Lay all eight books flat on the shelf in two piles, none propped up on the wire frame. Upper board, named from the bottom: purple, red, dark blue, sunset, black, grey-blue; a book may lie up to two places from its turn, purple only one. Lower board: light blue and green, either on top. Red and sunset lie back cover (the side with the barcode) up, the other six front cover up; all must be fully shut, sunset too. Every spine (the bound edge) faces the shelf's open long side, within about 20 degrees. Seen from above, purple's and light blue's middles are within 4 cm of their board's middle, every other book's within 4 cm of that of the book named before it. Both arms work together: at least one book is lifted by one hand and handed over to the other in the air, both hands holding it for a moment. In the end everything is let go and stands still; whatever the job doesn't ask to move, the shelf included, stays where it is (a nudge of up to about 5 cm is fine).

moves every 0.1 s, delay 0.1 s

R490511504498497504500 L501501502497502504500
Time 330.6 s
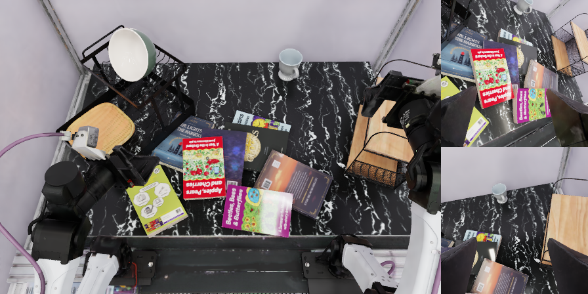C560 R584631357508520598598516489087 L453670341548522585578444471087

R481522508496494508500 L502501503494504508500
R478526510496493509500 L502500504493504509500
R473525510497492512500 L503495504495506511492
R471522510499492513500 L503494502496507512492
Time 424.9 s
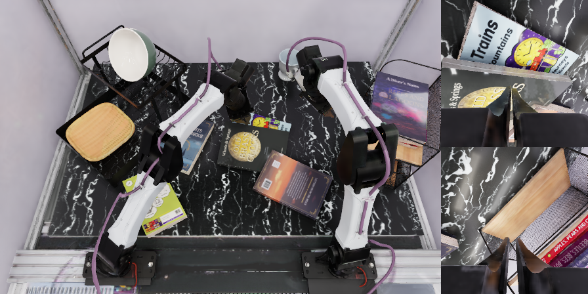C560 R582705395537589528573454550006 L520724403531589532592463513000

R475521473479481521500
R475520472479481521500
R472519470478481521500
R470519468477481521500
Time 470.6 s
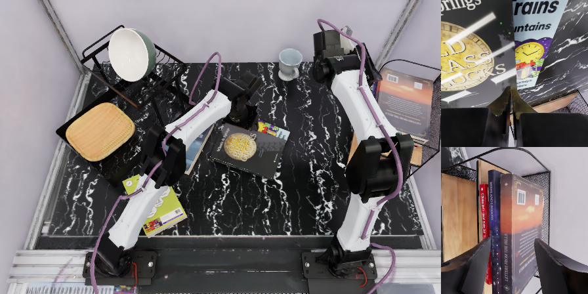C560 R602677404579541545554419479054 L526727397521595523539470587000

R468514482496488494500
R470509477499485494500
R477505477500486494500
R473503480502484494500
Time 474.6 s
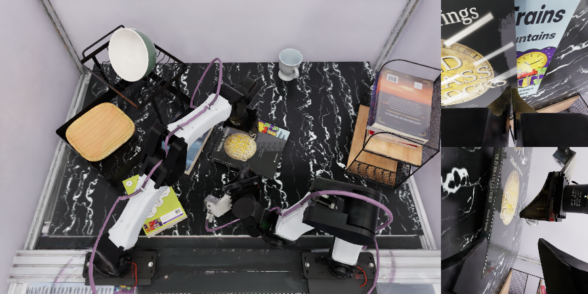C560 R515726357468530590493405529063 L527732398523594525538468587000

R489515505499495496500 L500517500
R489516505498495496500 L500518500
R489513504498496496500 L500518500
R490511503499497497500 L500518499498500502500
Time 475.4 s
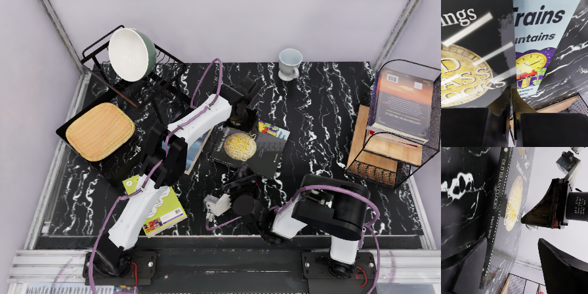C560 R513729359466530589490405529063 L527732398523594525538468587000

R494509500498498497500 L499515499498500502500
R497507500499499498500 L499514499498500502500
R499505499 L499511499
R500503499 L499505500
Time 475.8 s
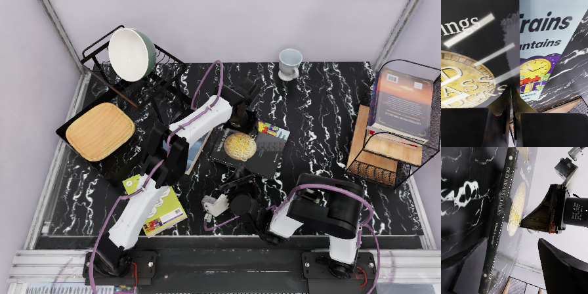C560 R511730359465532588489405530063 L527735398522595524539469587000

L499502500
L499502500
L500502500
L500502500
L500502500
L499502500
L499502500
L499502500
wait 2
R501502502 L500503500
R501504504502502500500 L500503500
R500506505503503501500 L500503500
R499505506504504502500 L499503501
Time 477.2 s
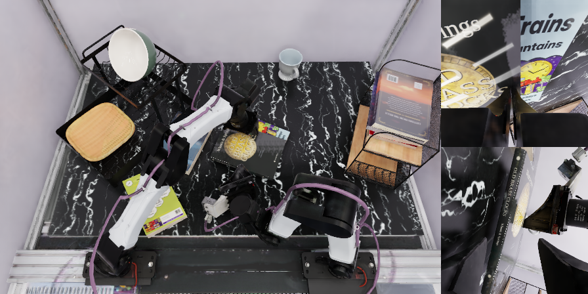C560 R511733359465533588487406530063 L527736398522595524539469587000

R500502507505505504500 L499503501
R501499508506505505500 L499503500
R502496513506507505500 L500503500
R505496518504508503500 L500503500
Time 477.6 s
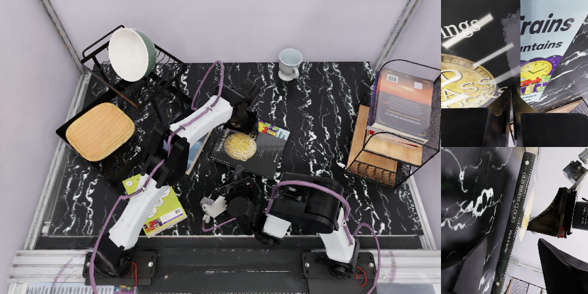C560 R510736361466530589489405528063 L527736398522595524539469587000

R508497525503509501500 L500503500
R510498529502510500500 L500503500
R510499532501510499500 L500503500
R508499533500510498500 L499503500
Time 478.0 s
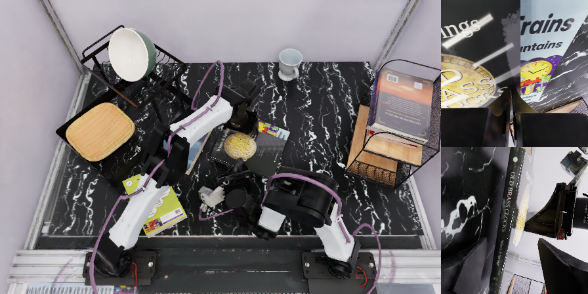C560 R511735368473527592494404526063 L527736398522595524539469587000

R507499522500507498500 L499503500
R506502511499504497500 L499503500
R505503501499502497483 L498494500
R504502500500501498483 L497485500
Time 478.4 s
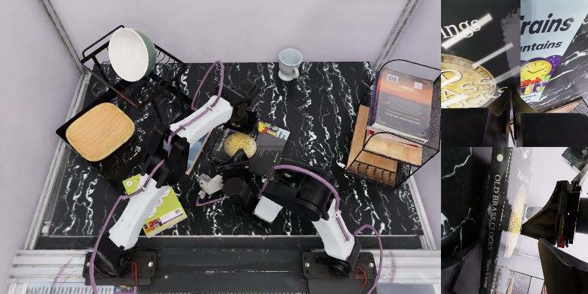C560 R512734375479526594496404526061 L527736398522595524539469587000

R504501500500501499460 L492472500
R502496501501501501460 L488460498
R502495502502501501461 L484450498
R502497501501501500479 L483443500
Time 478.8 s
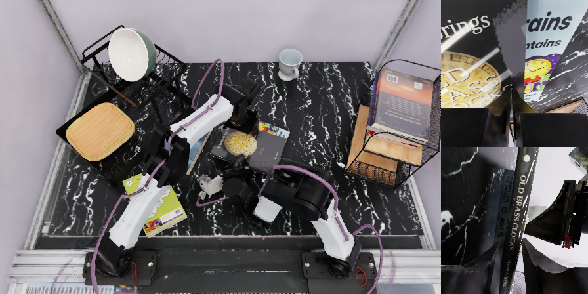C560 R512735375480526594496403526022 L526734398520595522540471587000

R502502499499500497482 L486448502
R503499496497499496483 L490457500
R503494493497499496484 L493466498
R504490491497499496484 L496469498502501498500
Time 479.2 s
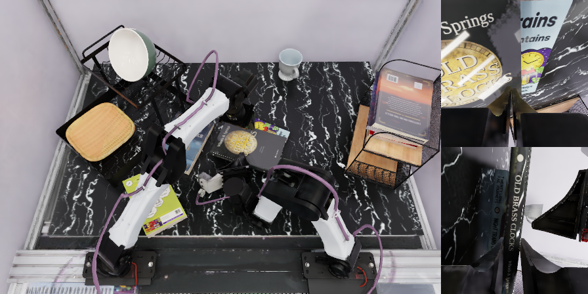C560 R512733375480524595498403524018 L523728398519596521540473588000

R504493491498499497490 L498468500503501497500
R505494491 L499467502504501496500
R504494491 L499470502504500496500
R504491490 L499473502503500496500
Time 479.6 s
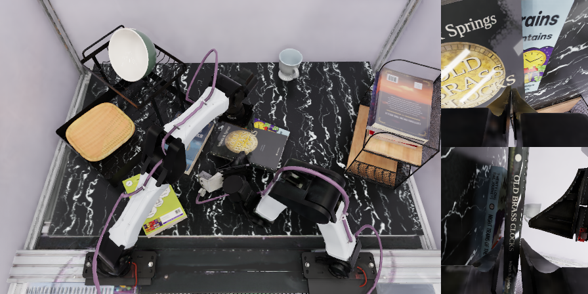C560 R513731375481526595495403526016 L522727398518596520541474588000

R504490489 L500473502503500496500
R503488489 L500473501503500496500
R502488490 L502476501503500496500
R502489491 L502483500503500497500
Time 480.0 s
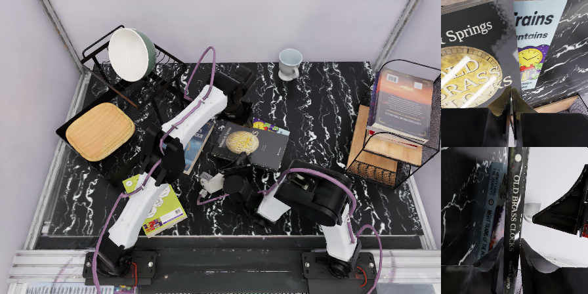C560 R514729374481528594492404527016 L521723398519596522540472587000

R501490493502501503490 L502494500
R501490494502501503490 L502505499
R501490494502501503490 L502512499
R501490494502501503490 L501513499
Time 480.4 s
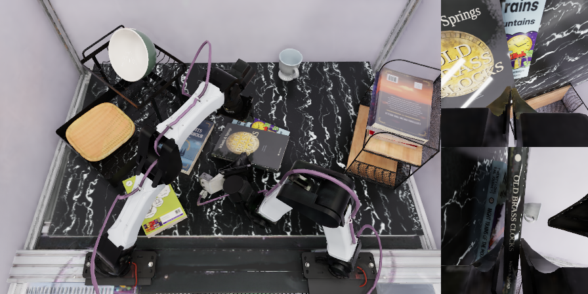C560 R514729373481529594492404528016 L522717398522594525539468586000

R501491495502501503490 L501511499
R501493497502501503490 L501509499
R501493500502502503490 L501507500
R501494502502502503490 L501507499
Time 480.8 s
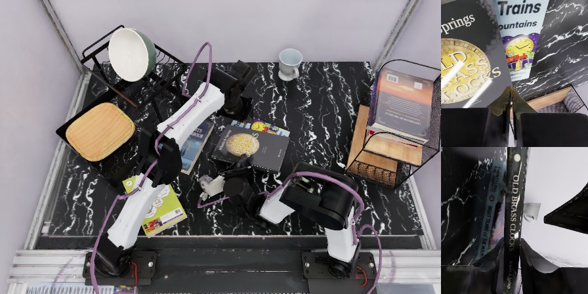C560 R514728371480529593492404528016 L522719398522594524539469586000

R500494502502502502490 L501506499
R500495502502501502490 L500506499
R500495502 L500504500
R499495502 L499504500
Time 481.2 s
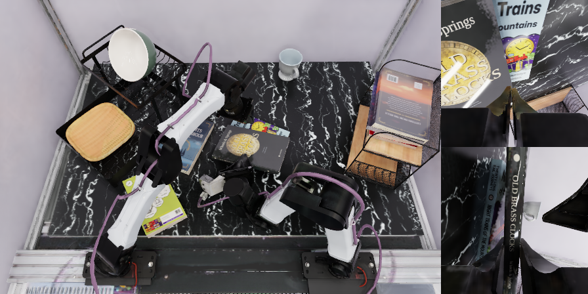C560 R514728371480529594493404528016 L522719398522594524539469586000

R499496502 L500504500
R499496502 L500504500
R499497502 L500504500
R499497501 L500503500
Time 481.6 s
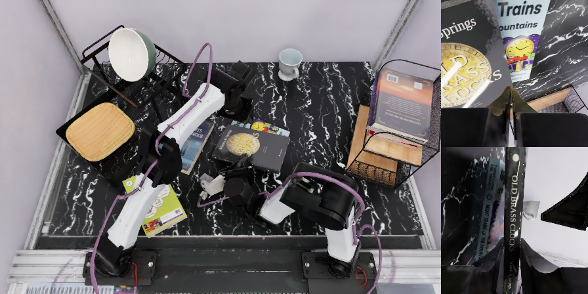C560 R514727371481528594494404527016 L522719398522595524539469587000

R499498501
hold
L500497500
L500497500
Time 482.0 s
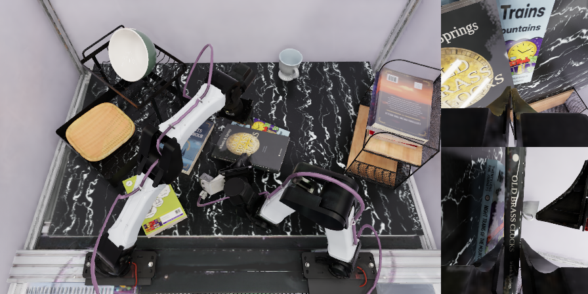C560 R514727371481527594495404527016 L522721398521595523539470587000

L500496500
L498484492500504498500
L496472483500508497500
L495467480500510496500
L493456472502513495500
L491447469503515493500
L490444466504517492500
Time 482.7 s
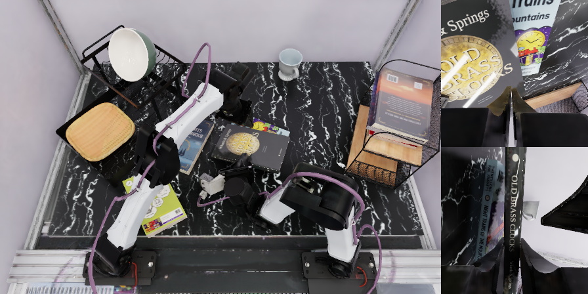C560 R514727371481527594495404527016 L521717393524595519545472585000

L493453474504514492500
L492459473504514493500
L489464470503514493500
L487463465503516493500
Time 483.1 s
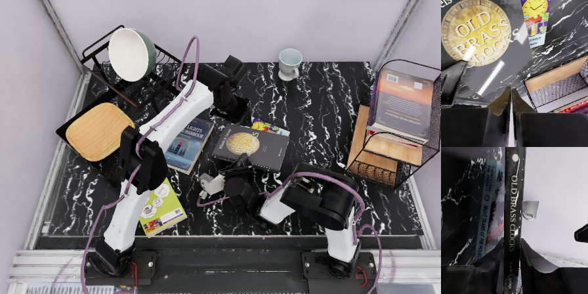C560 R514727371480527594495404527016 L519705385532593517552468579000

L490464473504513493500
L490460473506513491514
L487464469506514491508
L484466463505515492507
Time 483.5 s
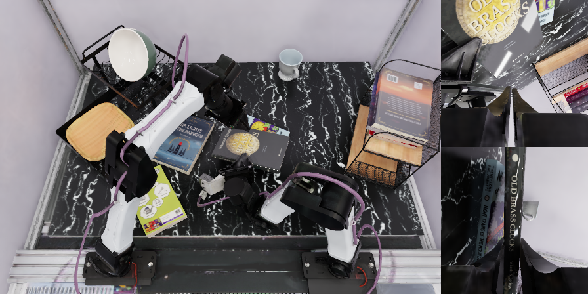C560 R514727371480527594495404526016 L516697377539591514559464573006

L488469472505513492500
L489467472507513491505
L486472468506514491506
L483473461506515491505
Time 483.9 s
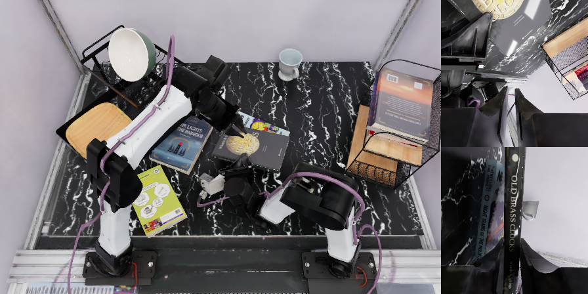C560 R514727371480527594495404526016 L512690368545589511564459565009

L487474470506512491500
L488473469507512490509
L488476467507513490509
L485479460507514490506
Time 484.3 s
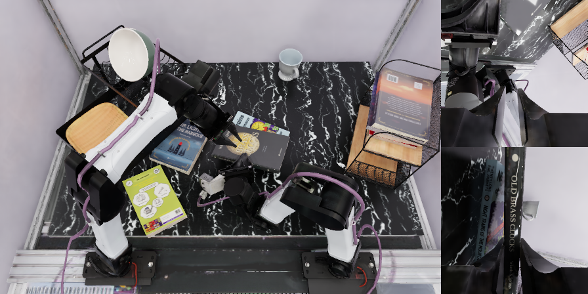C560 R514727371480527594495404526016 L508683358551585509567454558017

L489480468507512491500
L490480466508512489514
L490482463508512489514
L487487456507513489510
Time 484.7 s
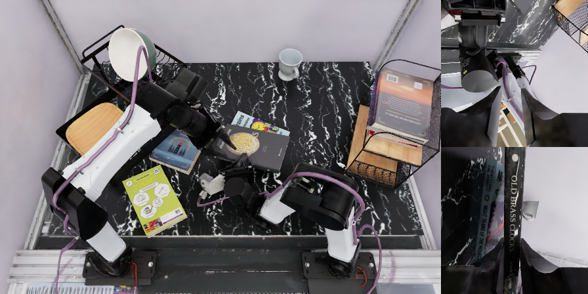C560 R514727371480527594495404526016 L504679349557582508569448551023

L491486465507511490500
L489493467508512490517
L485504469509513491518
L478515465509514492513
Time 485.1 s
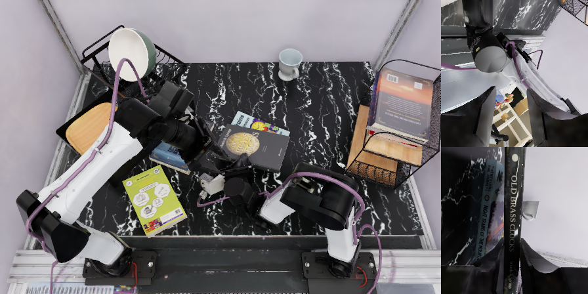C560 R514727371480527594495404526016 L498676338563577506568441543044

L484509474508512493500
R506492505500504500490 L484511482510512492511
R512483511501508499490 L483518488510513492511
R518475515501512499490 L477532486510514493509
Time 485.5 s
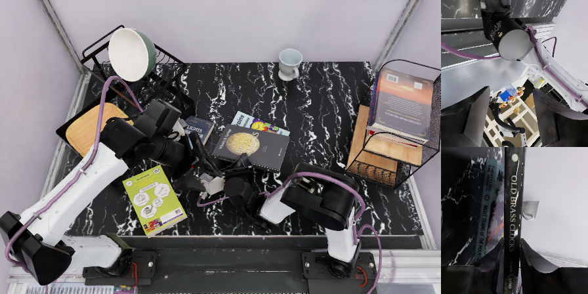C560 R514726371481527594494404527016 L492680329566575503570437534057

R516477515502512500490 L482523487509513493500
R523475515502515499490 L486522490511514491506
R528475514501517498490 L488524494513516489506
R534471515501520497490 L485534495513517488500
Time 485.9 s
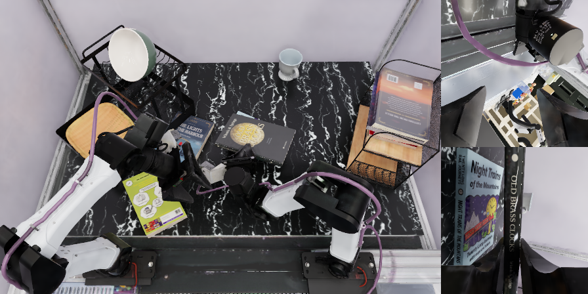C560 R517719376488526596497403525016 L485689326569573501570433525065

R530473513501518498490 L489527496511515490500
R530471512502518498490 L493522501513515487500
R531472510501518498490 L496519506515515485500
R535470512501520497490 L494524510515515483500
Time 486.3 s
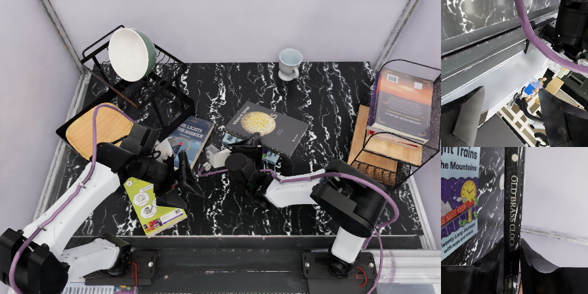C560 R524709380501524597500403524016 L481699325573568498568428515067

R531474509501518498490 L496520508512513486500
R531471509502519497490 L499518511513513485500
R530471509501519497490 L500517513514512483500
R532468511501521496490 L498520516515511482500
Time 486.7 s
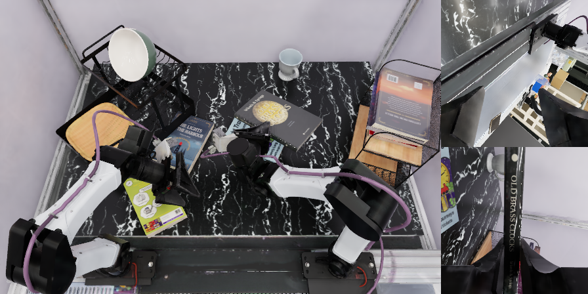C560 R531700384514522596503403522016 L479706329579561497561421504067

R529473508502518497490 L498517512513510484500
R531471507502519497490 L499515513514509484500
R532470506502519496490 L500514514516509482500
R534465510501521496490 L498518517516508481500
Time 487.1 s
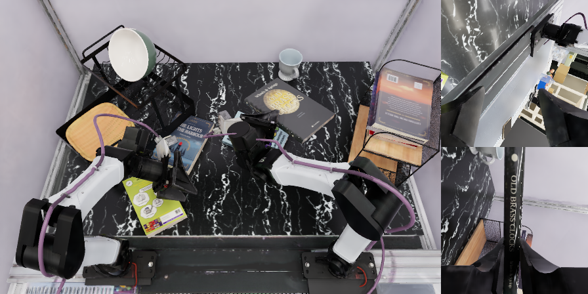C560 R537691389527520594505402520016 L477712335585553497553415494067

R529471507502519497490 L499515512513507484500
R531473506501520496490 L503514509514507485500
R531477505500520494490 L507514507514508485500
R534474508499522494490 L508519507514508485500
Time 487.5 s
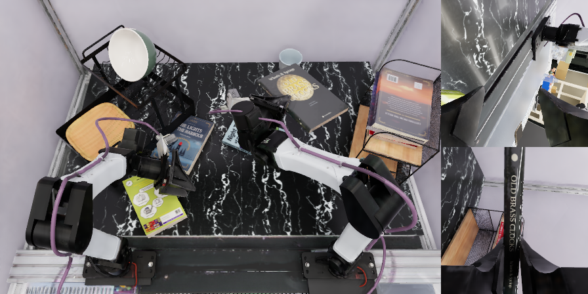C560 R544680393540517590510402515016 L477718340590544498543411486067

R529482506499519494490 L506515504511506487500
R531487506497519493490 L504506501509505489500
R532492505495519492490 L502497499509504491500
R536489508494521492490 L502495498507503493500
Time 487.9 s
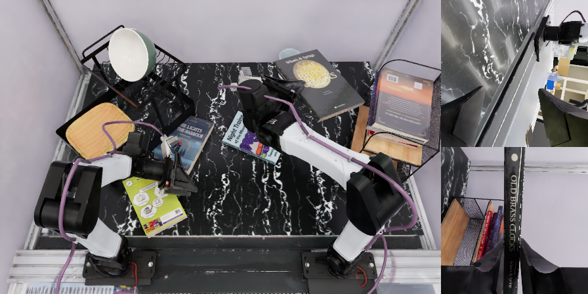C560 R552669396553515584513401509016 L478723342592538497537409479067

R531491506496519493490 L501496496504503494500
R535492503495519493490 L500497495503502494500
R536495501494519493490 L500498494502502495500
R541493504494521493490 L500499495501501497500
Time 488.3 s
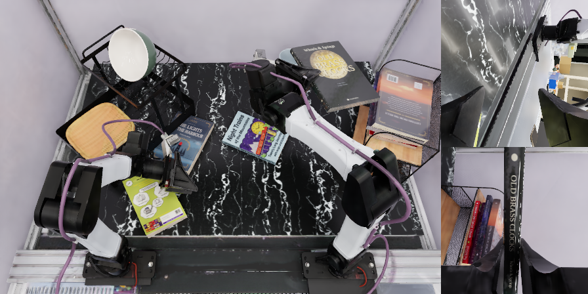C560 R561663399563514576514401507016 L478722342594535497533409475067

R534497502494518493490 L500499497
R537499501494519494490
R537500501494519495490
R542497504495521496490
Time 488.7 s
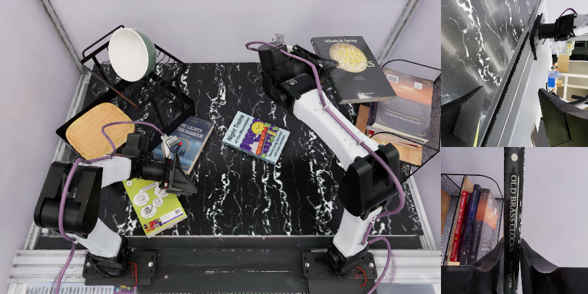C560 R572657402574516566517402505016 L478722341595532496530408474067

R534501502495518495490
R538503500495519496490
R538504500496520497490
R535503502498520497490
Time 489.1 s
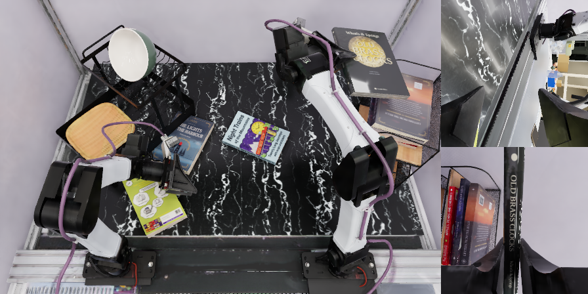C560 R583653405581518555522402499016 L478722341595532496530408474067

R542509496499521498490
R547515488498522497490
R543515485497521496490
R542519486493519495490
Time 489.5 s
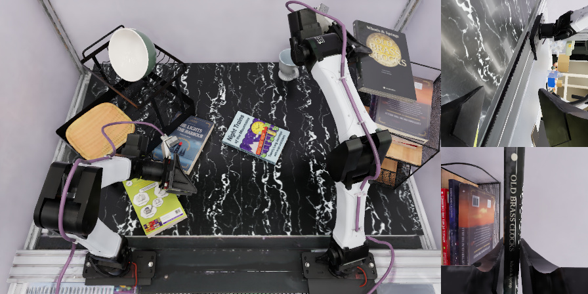C560 R594653407588521543528405489016 L478722341595532496530408474067

R541525487489517493490
R530524487486513492490
R525526488487509491490
R520529489489506492490
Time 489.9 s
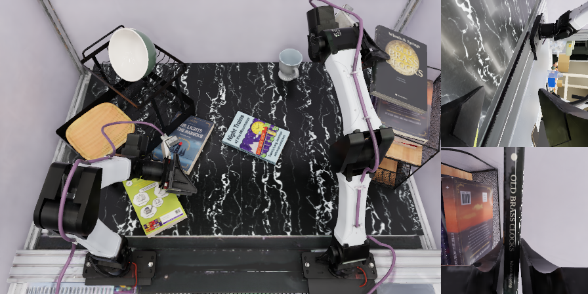C560 R606656404592523531529405485016 L478722341595532496530408474067

R520533489490504492490
R521519488497504493490
R519503489502504495490
R517499489502504495490
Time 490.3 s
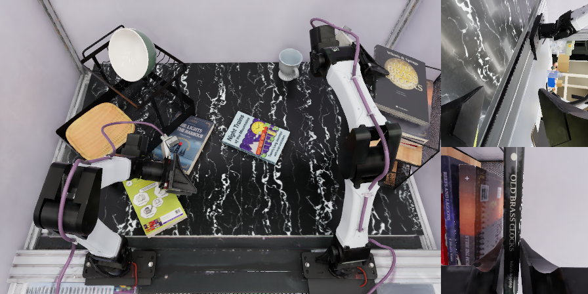C560 R610669403593524528526403496016 L478722341595532496530408474067

R513503491500503496490
R511510490497502496490
R510512491496502496490
R509510492496503496490
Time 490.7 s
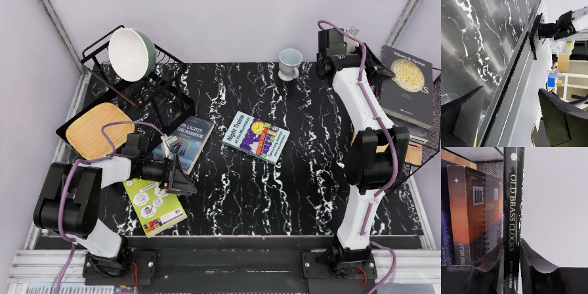C560 R614669402594521528525404490016 L478722341595532496530408474067

R508507492496503497490
R507506491496503497490
R507509490496503497490
R507512489495502497490
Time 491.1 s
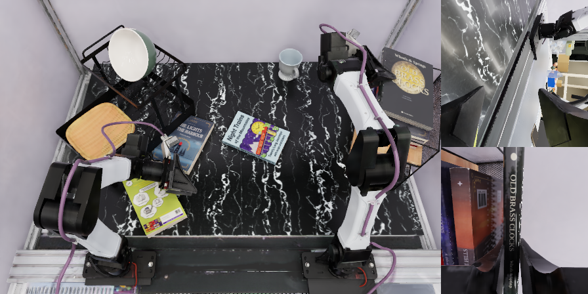C560 R615672402594520528524403490016 L478722341595532496530408474067

R507510490496503497490
R506507491497503498490
R506505492498503498490
R505505492498503498490
